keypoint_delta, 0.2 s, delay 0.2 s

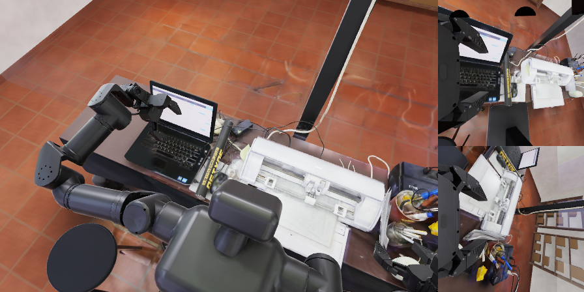R 542 861 183, 2 59 81, 100 -1 -2, 108. L -169 875 625, 52 85 6, -30 24 -92, 108. Camera 1135, 0 85 53, 100 0 0

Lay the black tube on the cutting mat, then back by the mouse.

L589540521386501474499541409
